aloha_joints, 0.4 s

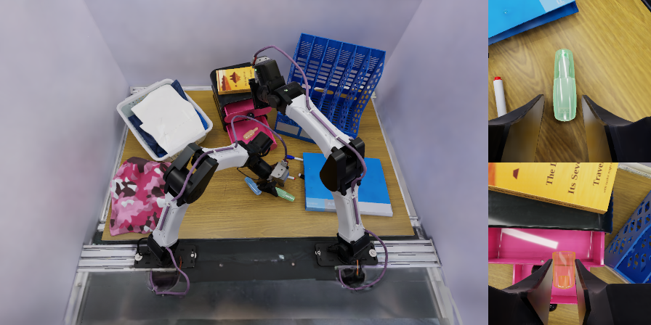R joints 32 125 126 -41 10 8, 504 -18 212, 73 25 -63, 32 -95 0, 23. L joints -44 124 81 -26 58 65, 231 -94 29, -46 -74 -49, -85 53 0, 42. Camera -164 42 953, 48 -1 -87, -1 -100 0
[-0.768, 2.161, 1.415, -0.449, 1.017, 1.143, 0.50, 0.558, 2.184, 2.199, -0.708, 0.182, 0.147, 0.27]

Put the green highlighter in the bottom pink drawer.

[-0.775, 2.182, 1.388, -0.388, 0.995, 1.119, 0.00, 0.545, 2.214, 2.210, -0.677, 0.202, 0.132, 0.00]
